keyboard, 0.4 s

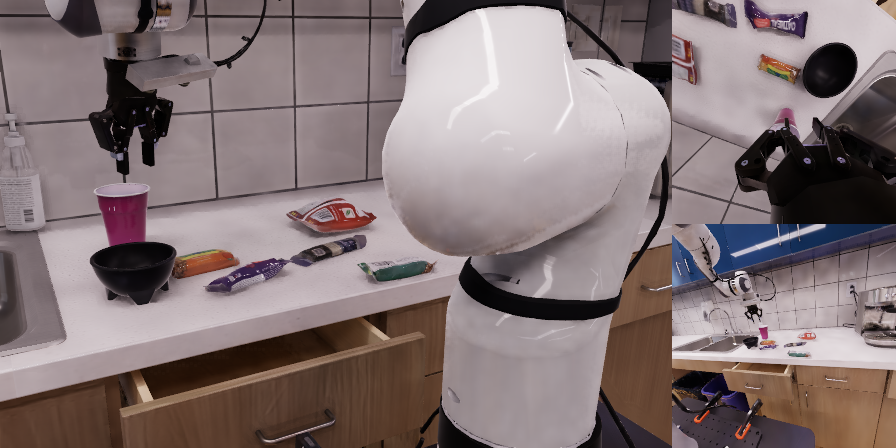R -312 200 981, -9 98 18, -56 10 -82, 45. Camera 568, 0 29 96, 100 0 0

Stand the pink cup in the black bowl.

> a27 f10 w12 q1 l1
